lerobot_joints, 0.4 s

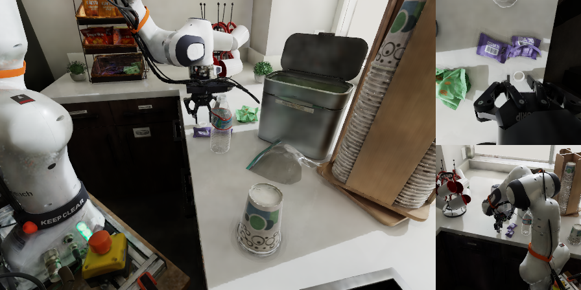R joints 9 9 -10 -132 1 141 -47, 522 -15 19, 0 -2 -100, -70 71 -1, 51. Camera -64 -502 407, 68 48 -55, 58 -81 0
{"j1.pos": 8.8, "j2.pos": 8.7, "j3.pos": -10.2, "j4.pos": -132.3, "j5.pos": 1.0, "j6.pos": 141.4, "j7.pos": -47.2, "grip.pos": 58}

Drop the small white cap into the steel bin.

{"j1.pos": 8.5, "j2.pos": 9.9, "j3.pos": -9.9, "j4.pos": -133.4, "j5.pos": 2.5, "j6.pos": 143.7, "j7.pos": -48.1, "grip.pos": 58}
